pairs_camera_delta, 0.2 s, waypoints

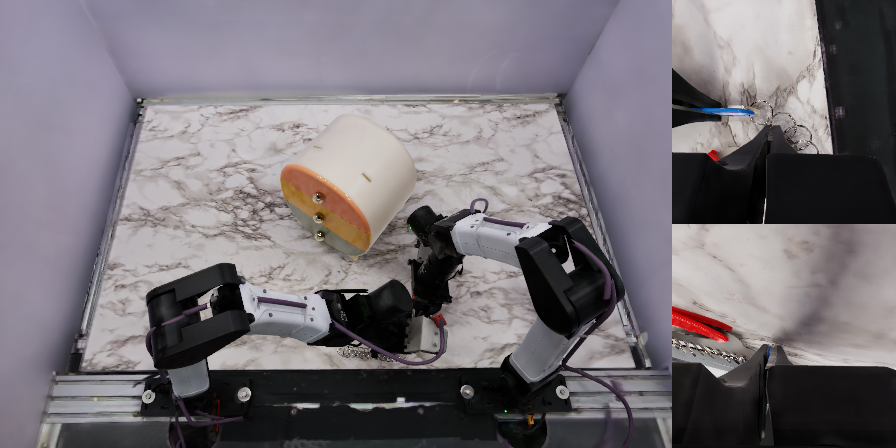R 161 193 982, -28 68 68, 96 25 15, 3. L 137 237 942, 72 37 58, -14 91 -40, 3. Camera 965, 0 -49 -87

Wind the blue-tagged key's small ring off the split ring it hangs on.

R: position x=-5 y=-2 z=+2 rotation rx=+0.2 ry=-0.5 rz=+1.1 grip=-3 | L: position x=-2 y=-4 z=+0 rotation rx=+1.0 ry=+0.6 rz=-0.3 grip=-3
